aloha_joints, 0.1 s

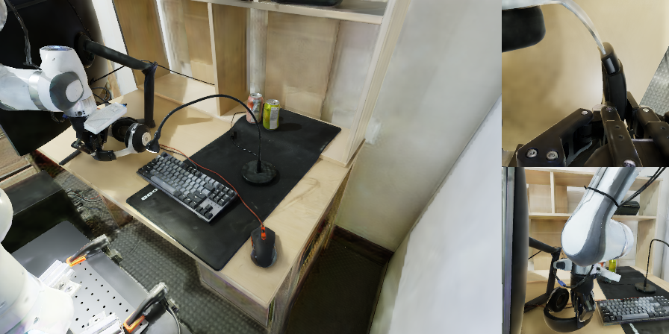R joints 40 17 4 -136 8 154 -72, 369 359 82, -2 6 -100, -95 -30 0, 15. Camera 94 -466 628, 62 44 -65, 58 -82 0
[0.695, 0.295, 0.063, -2.365, 0.133, 2.681, -1.254, 0.17]

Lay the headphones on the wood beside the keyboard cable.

[0.700, 0.384, 0.067, -2.338, 0.134, 2.745, -1.248, 0.00]
